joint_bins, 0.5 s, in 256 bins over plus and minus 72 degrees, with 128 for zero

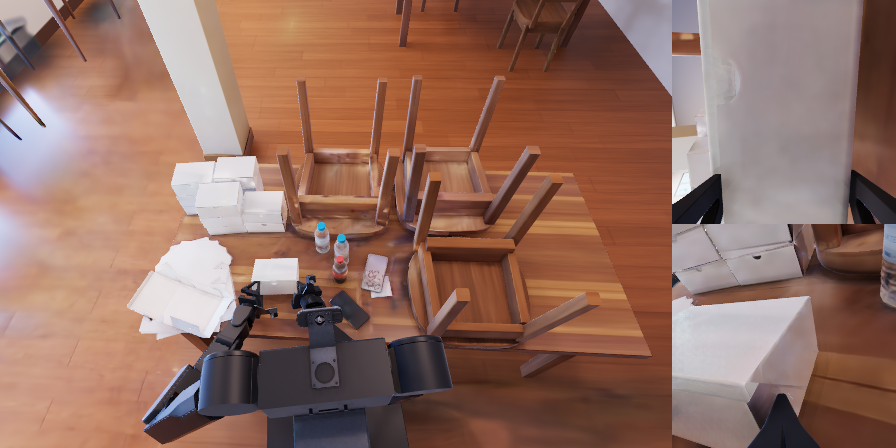R joints -6 -4 45 -87 -23 -31 13, 420 91 92, 87 36 -34, 25 -91 -34, 0. L joints -1 -39 -31 97 -51 -1 -11, 414 237 90, 92 -28 -28, -28 3 -96, 70. Camera -180 -24 1324, 57 -3 -82, -8 -100 -2

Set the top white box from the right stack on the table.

128 129 128 132 124 130 122 0 128 130 127 123 126 132 130 171
